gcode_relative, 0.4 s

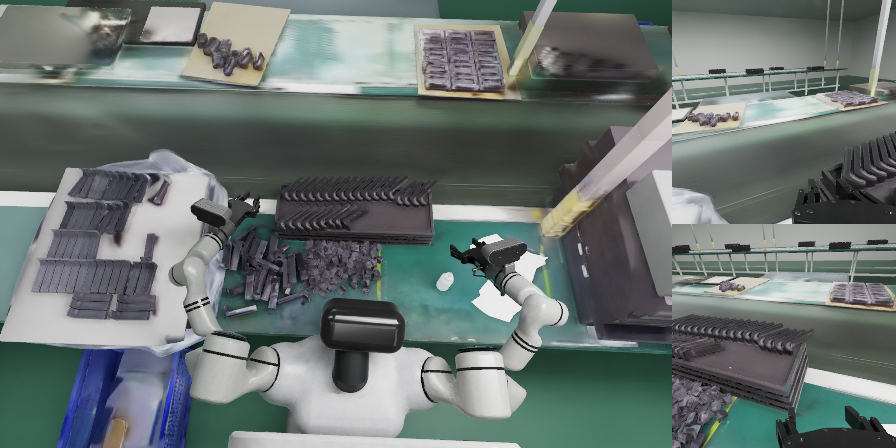R 386 -317 179, 73 30 -62, 36 -93 -3, 64. L 500 301 186, 88 -30 -37, -33 -94 -3, 28. Camera -108 30 1233, 46 2 -89, 6 -100 1

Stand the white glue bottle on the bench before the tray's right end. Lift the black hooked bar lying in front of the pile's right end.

T1 G91 G1 X-50.1 Y-0.2 Z-17.5 A-2.8 B3.8 C8.5 S64.2
T2 G91 G1 X-27.4 Y-14.5 Z-8.2 A5.9 B7.9 C-3.8 S26.8
